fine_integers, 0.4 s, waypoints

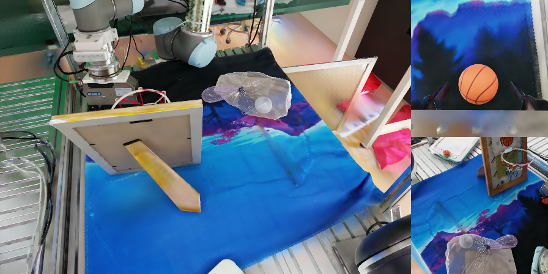R 336 -233 46, 17 -4 -98, -26 -97 0, 93. Camera 1030 -135 660, -64 17 -75, 28 96 -2
33572,-23319,4617,30808,-4052,2722,9337

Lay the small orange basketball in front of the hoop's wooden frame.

33842,-23330,3141,30857,-4219,2623,9425
